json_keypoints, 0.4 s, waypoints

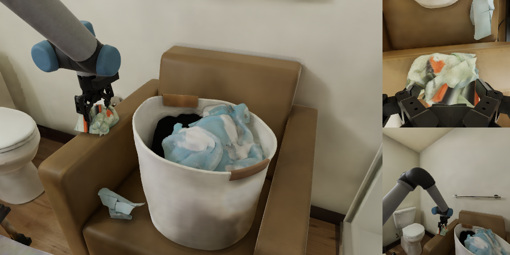R 614 103 -16, 0 0 -100, -99 15 0, 85. Camera -34 -466 467, 78 28 -56, 33 -94 0
{"arm": {"points": [614.0, 102.7, 104.4, 665.5, 95.0, -15.7, 561.9, 110.5, -15.5]}}

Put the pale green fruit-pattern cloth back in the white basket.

{"arm": {"points": [613.9, 102.4, 102.5, 637.0, 98.8, -17.5, 590.4, 106.0, -17.4]}}
